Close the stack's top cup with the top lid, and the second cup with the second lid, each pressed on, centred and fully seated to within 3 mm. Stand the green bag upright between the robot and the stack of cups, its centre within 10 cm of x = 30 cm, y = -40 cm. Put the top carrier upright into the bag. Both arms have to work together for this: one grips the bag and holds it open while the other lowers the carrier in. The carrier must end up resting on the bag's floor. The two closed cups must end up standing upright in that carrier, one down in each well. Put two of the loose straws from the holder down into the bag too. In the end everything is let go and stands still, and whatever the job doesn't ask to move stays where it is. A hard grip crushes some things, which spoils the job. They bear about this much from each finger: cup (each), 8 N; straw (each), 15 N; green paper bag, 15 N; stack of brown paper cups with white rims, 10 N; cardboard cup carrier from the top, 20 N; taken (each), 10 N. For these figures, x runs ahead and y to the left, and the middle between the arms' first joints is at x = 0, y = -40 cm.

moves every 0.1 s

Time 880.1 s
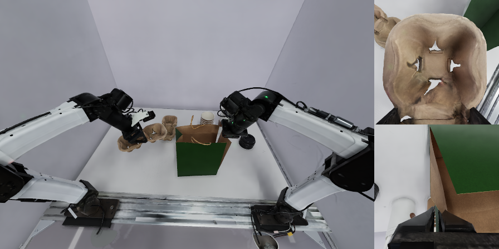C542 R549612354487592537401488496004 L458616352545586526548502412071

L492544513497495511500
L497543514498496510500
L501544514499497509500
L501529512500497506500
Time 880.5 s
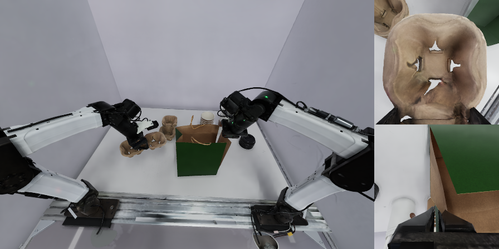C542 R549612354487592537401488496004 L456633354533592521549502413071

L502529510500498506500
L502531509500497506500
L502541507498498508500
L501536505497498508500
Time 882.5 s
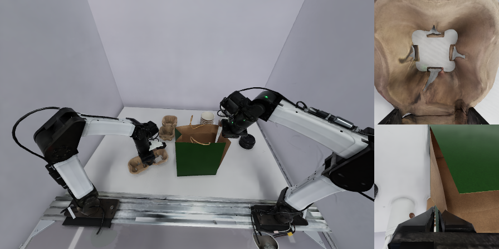C542 R549612354486592537401487496004 L455665352507600502548499412069

L498497500
L498497499
L498497499
L498497499
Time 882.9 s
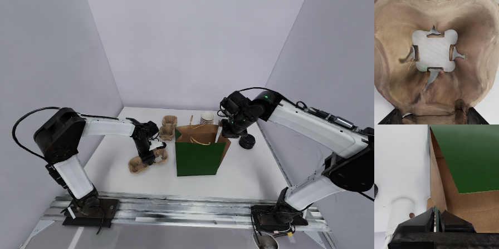C542 R549612354486592537401487496004 L456665352507600502548499412069

R499500501 L498498498500500501514
R498500502 L498498499500500501514
R497500503 L498487498500500501510
R496500504 L497476499
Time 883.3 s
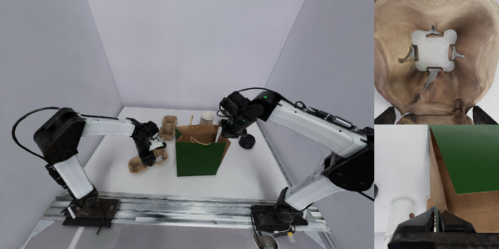C542 R549612355487592537401487496004 L456665352507600502548499412082

R495498504 L498461499501501499500
R494498505 L500450501502501497500
R495498505 L500458501502501497500
R495499505 L498459499502503494500
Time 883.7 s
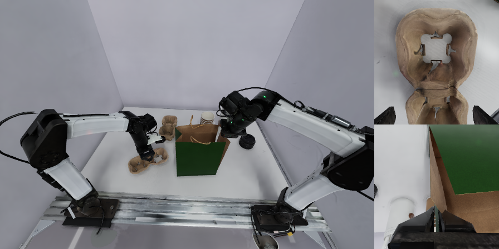C542 R548612355487592537401487496004 L456653352510599507548501412082

R495499505 L497460497501505492500
R494498505 L499453497502507490500
R494498505 L500460500502506491500
R495499505 L501458500503507490500
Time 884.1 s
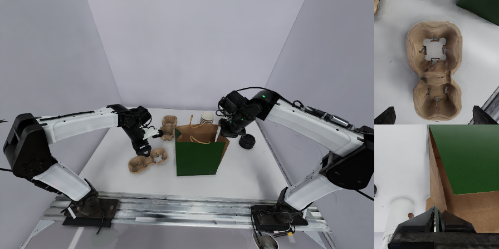C542 R548612355487592536401487496004 L456641352519598510544501410082

R495499505 L500460498502507489500
R494499505 L500454499503508488500
R494499505 L502461500503506489500
R495499505 L505458499504507489500
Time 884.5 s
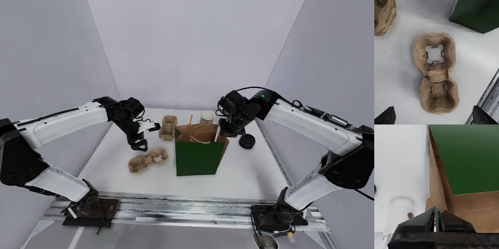C542 R547612356487592536401487496004 L456630352529595513540501408082

R496499505 L506459497503508488500
R496499504 L507452497503509486500
R496499504 L513448496504509484500
R496499503 L519447492504510484500
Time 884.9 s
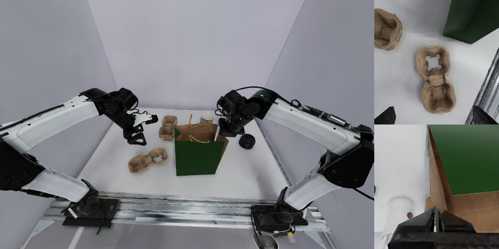C542 R547612356487592536401487496004 L458618352540590516534501406082

R498499502 L524450489504511484500
R498499501 L529456487503511484500
R499499502 L535459484503511484500
R499499502 L539461482502511484500
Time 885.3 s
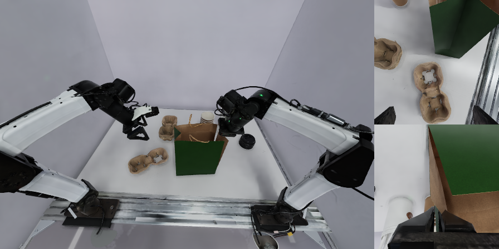C542 R547612357487592536401487496004 L465606348552584515526501403082

L530469488502508487500
L532470491502506487500
L536470494502505486500
L546465492503507484500
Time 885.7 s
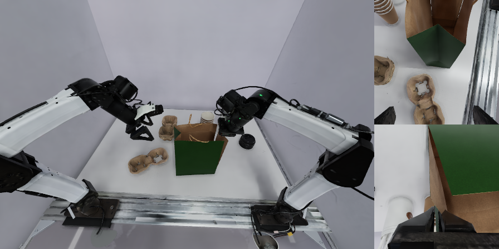C542 R546612357487592536401487496004 L471602344558580512520500402082

L538469497503505486500
L541476501502504487500
L545483504501504489500
L552484504501505489500
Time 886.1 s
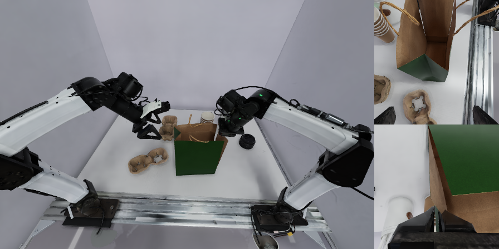C542 R546612357487592536401487496004 L482596340567574509513501401082

L545484505501504490500
L539485508501502490500
L534485508501501491500
L533486508502502491500
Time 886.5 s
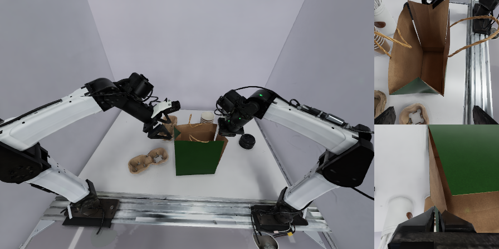C542 R546612357487592536401487496004 L490595340569572507510500401082

L532487507502502492500
L528489507502501493500
L525488507501501493500
L523488508502501493500
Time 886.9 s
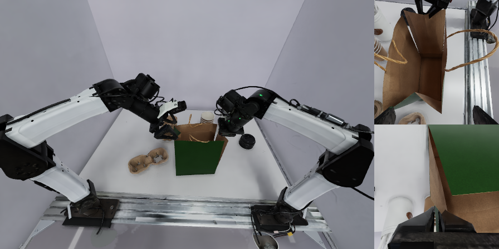C542 R546612357487592536401487496004 L496594340572570506508500400082

L521489508502501494500
L521489508502501494500
L521489506501501494500
L518489507501501494500
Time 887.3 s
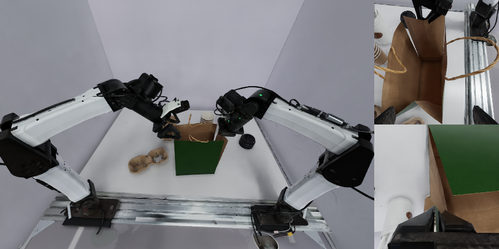C542 R546612357487592537401487496004 L499594340572569505507500400082

L515490507501500495500
L513490506501500495500
L513490506502500495500
L512490506502500495500
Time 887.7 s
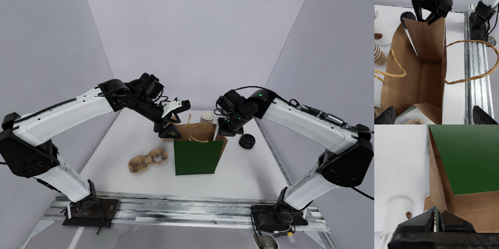C542 R546612357486592537401487496004 L500594341573568505507500400082

L512491506502500495500
L510492506501500496500
L507494504
L504497501
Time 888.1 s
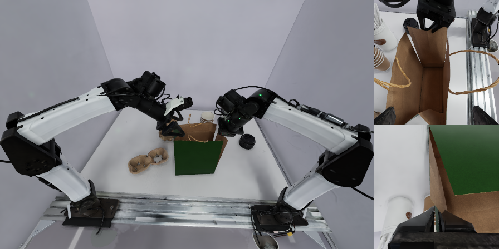C542 R546612357486592537401487496004 L503592342575566507508501400083

hold
hold
L499501498
L499501499
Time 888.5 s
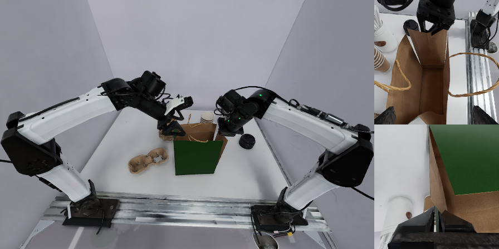C542 R546612357486592537401487496004 L503592342576565507508501400083

L499501499
L498501499
L498501500
L498501500
L498501500
L498501500
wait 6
L499501499500500501460
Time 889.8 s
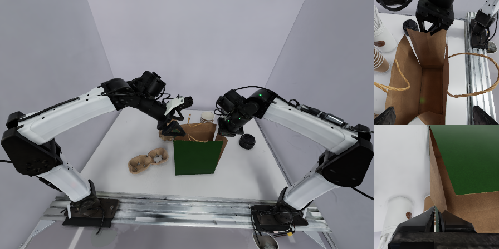C542 R546612357486592537401487496004 L503592342576565506507501400076

L499501499500500501460
L500500499500500500460
L500500500500500500467
L500499501501500500472
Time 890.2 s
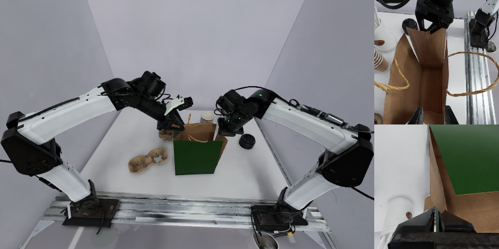C542 R546612357486592537401487496004 L503592342575566506507500400023

L500499501501500500487
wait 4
L503502503
L505505505
L509508508
L512511511
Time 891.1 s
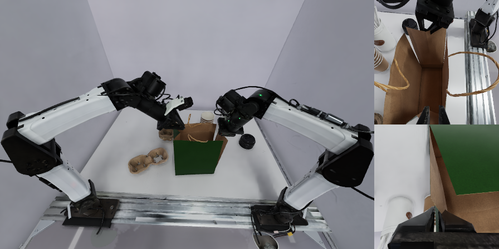C542 R546612357487592537401487496004 L503592342575566506507500400010

L519517512
L525521512
L529523510
L532525508
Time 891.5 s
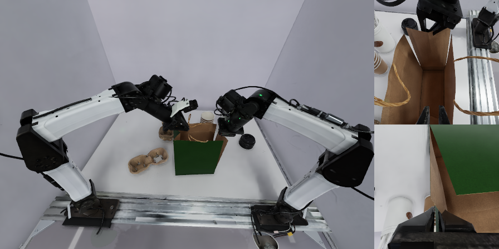C542 R546612357487592536401487496004 L508597344575566505506501400010

L530525510
L526523514
L517515520
L510507524500497499500
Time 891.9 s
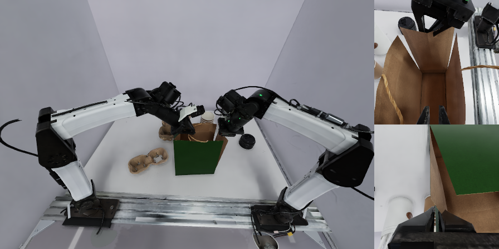C542 R546612357487592536401487496004 L514603346574567504505500400010

L506496526501497498500
L503488527501498497500
L501488526
L499494523
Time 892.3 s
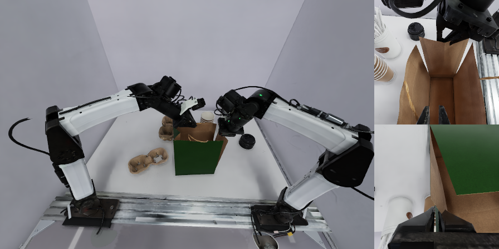C542 R546612357487592536401487496004 L515599354576564508508502400010

L499501521
L498505521498502502500
L497505516498502502500
L496504511498501502500
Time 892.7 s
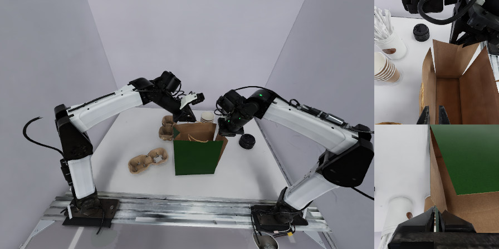C542 R546612357487592536401487496004 L515598360576565508508502400010

L488497499
L481490492
L471485487
L461477483
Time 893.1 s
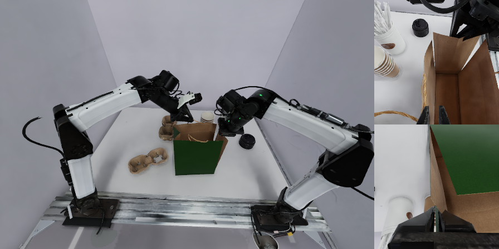C542 R546612357487592536401487496004 L511597360574567507508501400010

L462475483500500499500
L458483482499499501500
L457496484498498503500
L453508485496497506500
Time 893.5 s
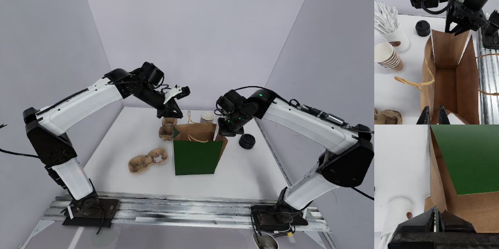C542 R546612357487592536401487496004 L499590356575566510511503401010

L462510488496498506500
L462507489497498505500
L460510488497497506500
L453515487496495507500
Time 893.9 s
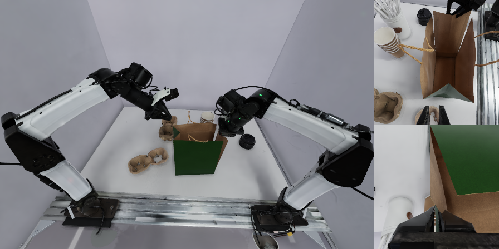C542 R546612357487592536401487496004 L489591354572569511514502401010

L461512488497496506500
L462515490497495508500
L462522492496494510500
L456531495495491513500
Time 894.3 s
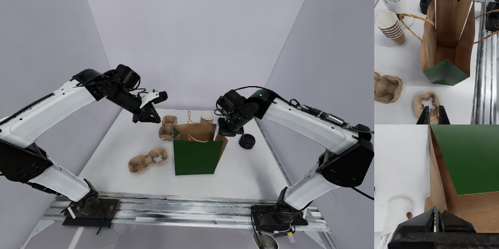C542 R546612357487592536401487496004 L476593351567573514519500402010

L462529496495492512500
L464530497496491513500
L465534498495490514500
L462541499494489516500
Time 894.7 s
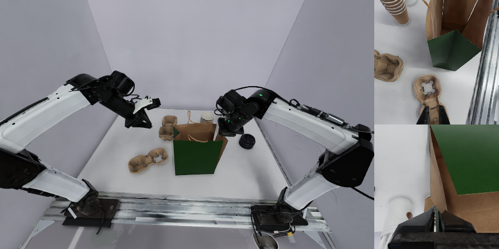C542 R546612357487592536401487496004 L468599350559579516526500403010

L463546500494488517500
L467548500494488517500
L470550500494489517500
L477537502496490513500
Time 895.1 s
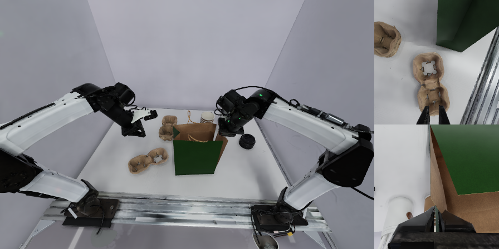C542 R546612357487592536401487496004 L459613349545588515534498406010

L483537505496491512500
L487539507497491511500
L489549507496491512500
L492544506496492511500
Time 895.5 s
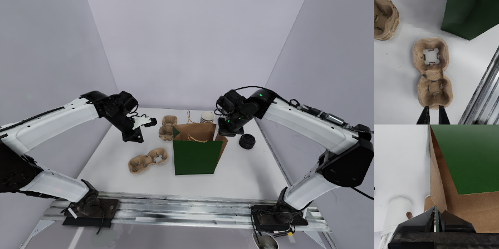C542 R546612357487592537401487496004 L455624350533594513540498409010

L495545507496492511500
L498546507496493510500
L499552505495493511500
L499546505496494510500
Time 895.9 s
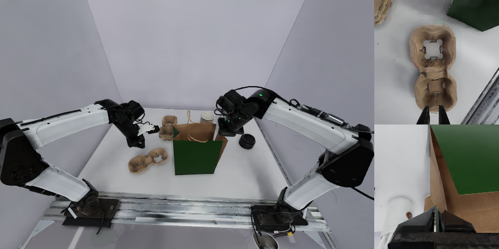C542 R546612357487592537401487496004 L454637351524597509544498410010

L499541505497494509500
L499534504498495508500
L498532503498495507500
L497531501497496507500
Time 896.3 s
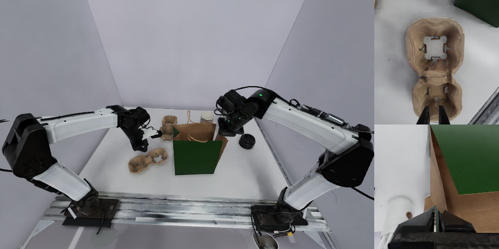C542 R546612357487592537401487496004 L455645352518598508547499412010

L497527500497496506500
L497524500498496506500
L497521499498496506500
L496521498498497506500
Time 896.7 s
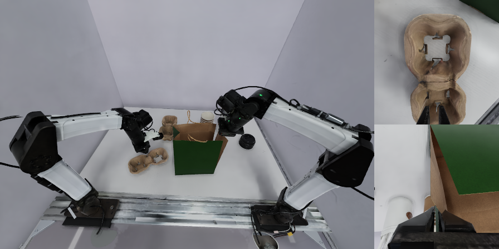C542 R546612357487592537401487496004 L455649353515599507548499412010

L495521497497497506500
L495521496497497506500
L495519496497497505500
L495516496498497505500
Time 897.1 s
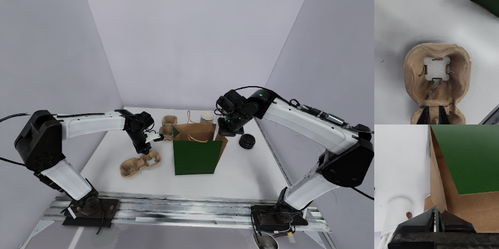C542 R546612357487592537401487496004 L455652353514599507549499413010

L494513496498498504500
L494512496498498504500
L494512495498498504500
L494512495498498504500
